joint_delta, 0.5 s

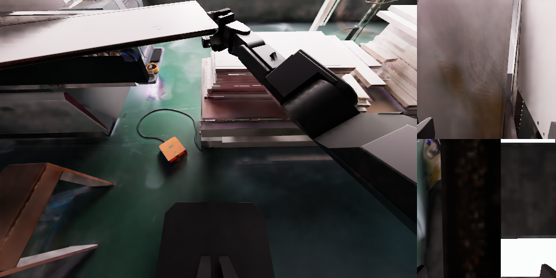R joints -64 2 45 -39 50 3 -15, 857 26 369, 77 64 1, 0 0 100, 69. L joints 21 -106 -60 85 22 36 18, 494 667 455, 100 8 0, 0 1 -100, 68. Torso joints 120. Base. Camera 222 26 589, 51 1 -86, 1 -100 -1

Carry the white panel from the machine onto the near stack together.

R493491500521502490496458 L500500500500500500500502 B500500500
